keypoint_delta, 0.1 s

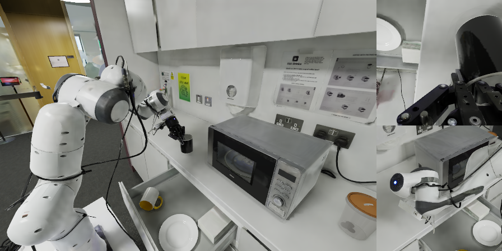R -45 473 794, 47 80 -37, 63 -1 77, 10. Camera 593, -1 42 91, 100 3 0

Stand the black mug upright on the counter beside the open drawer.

R493517524507501509494501493
